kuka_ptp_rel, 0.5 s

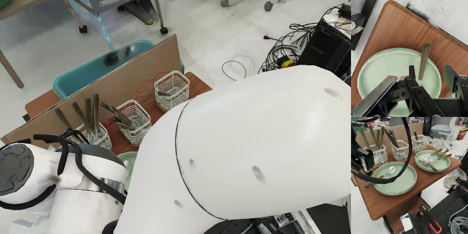R joints 17 21 15 -118 -21 137 102, 519 280 128, 8 -11 -99, 83 55 0, 46. Camera 236 252 822, 42 -35 -84, -64 -77 0

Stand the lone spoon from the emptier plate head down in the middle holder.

PTP_REL {A1 0.32, A2 0.60, A3 -0.24, A4 0.19, A5 -0.66, A6 0.04, A7 0.39}
GRIP(45.5)
